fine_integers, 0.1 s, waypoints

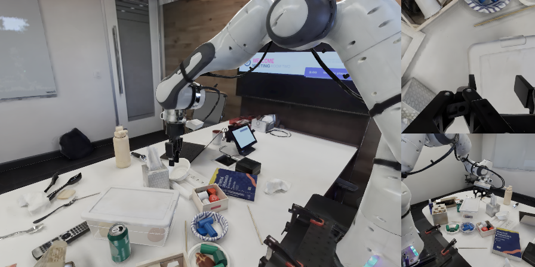R 644 73 261, -12 16 -98, -48 86 20, 51. Camera 79 545 657, 63 -70 -35, -74 -68 3
64363,7338,26125,7682,-29483,-2799,5063

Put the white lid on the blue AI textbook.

70180,10185,20317,9324,-29206,-2818,4487
